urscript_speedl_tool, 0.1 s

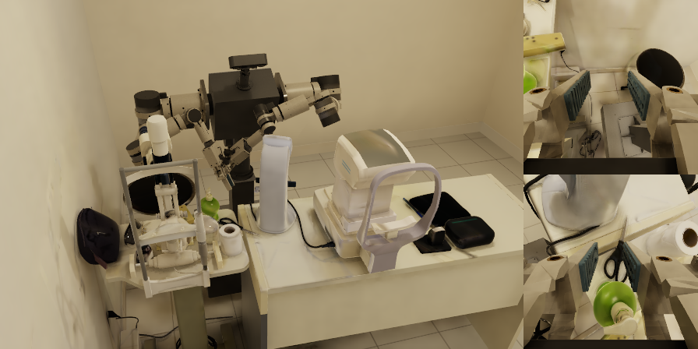R -130 1086 1514, 42 87 -27, -23 -18 -96, 26. L -194 1125 1684, -72 70 6, -9 -18 98, 41. Camera 1265, 0 56 83, 100 0 0

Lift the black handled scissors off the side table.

speedl(in_tool([-0.100, 0.031, 0.201, 0.20, -0.71, 0.28]), a=5) # right
rq_move(171) # right
speedl(in_tool([0.000, 0.000, 0.000, 0.00, 0.00, 0.00]), a=5) # left
rq_move(117) # left
